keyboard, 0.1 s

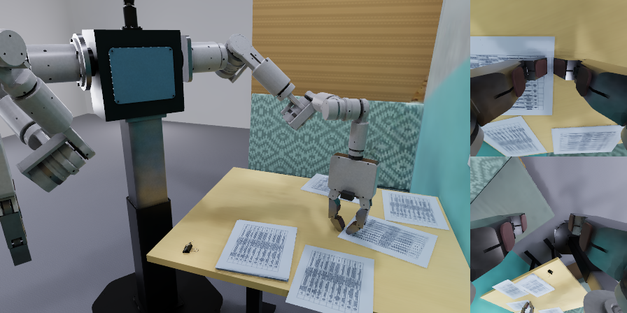R -507 472 678, 2 100 1, -54 0 84, 101. L 397 670 1053, 0 100 0, -78 0 62, 15. Base. Head 16 52. Camera 672, 0 34 94, 100 0 0

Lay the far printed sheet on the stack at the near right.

L> d1 r2 s1
